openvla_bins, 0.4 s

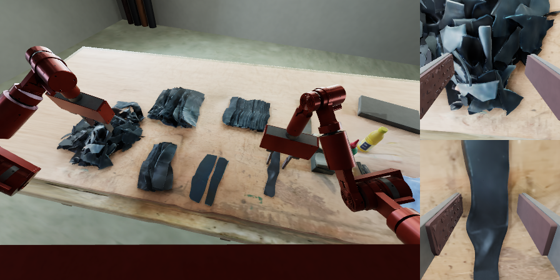R 255 89 700, 0 62 79, 94 26 -21, 53. L -403 -53 673, -11 42 90, 95 32 -3, 67. Base. Head 0 52. Camera 616, 0 -63 -78

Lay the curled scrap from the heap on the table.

123 117 112 130 124 121 156 129 127 136 132 114 129 127 128 128 128 128 128
